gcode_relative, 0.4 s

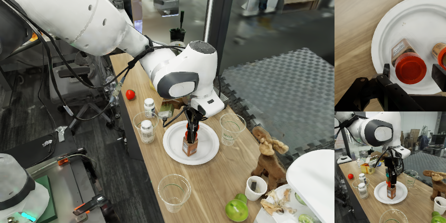R 578 -84 107, -1 1 -100, 62 78 0, 60. Camera 251 -506 742, 34 62 -70, 88 -48 0

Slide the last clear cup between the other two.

G91 G1 X81.0 Y-35.0 Z37.0 A0.1 B0.0 C2.4 S60.2
